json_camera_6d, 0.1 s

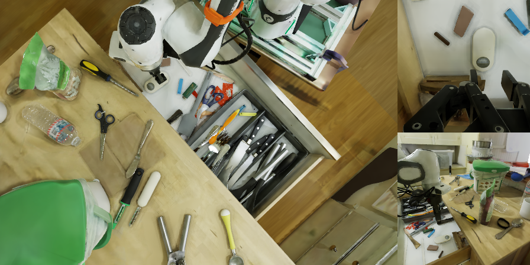R -148 -202 809, -10 -1 99, 55 83 7, 37. Camera 771, 0 -3 -100
{"arm": {"position": [-0.148, -0.202, 0.809], "rotation": [0.826, -0.559, 0.076, 0.555, 0.829, 0.068], "gripper": 0.037}}

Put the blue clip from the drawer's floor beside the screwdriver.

{"arm": {"position": [-0.130, -0.198, 0.849], "rotation": [0.654, -0.754, 0.055, 0.753, 0.657, 0.050], "gripper": 0.037}}
